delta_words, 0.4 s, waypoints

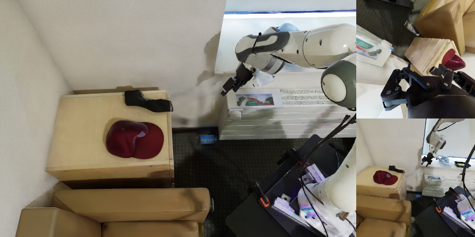R 227 1065 678, -42 88 -23, -70 -47 -54, 89. Camera 1196, 0 89 46, 100 0 0

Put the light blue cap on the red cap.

R right 140 down 4 away 62 tipnear 6 cw 25 tipleft 14 open 1
